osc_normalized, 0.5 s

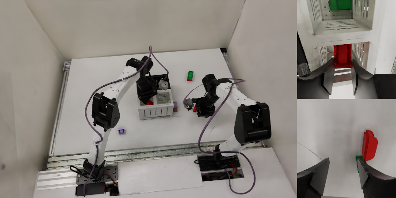R 254 -278 73, -3 26 -97, 99 12 0, 53. L 339 29 125, -16 -35 -92, -99 3 16, 31. Camera -184 49 966, 53 -3 -85, -10 -100 -2

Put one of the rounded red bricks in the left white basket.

[0.000, 0.000, 0.000, 0.000, 0.000, 0.000, -0.25, -0.004, -0.006, -0.017, 0.022, 0.002, 0.003, 0.53]
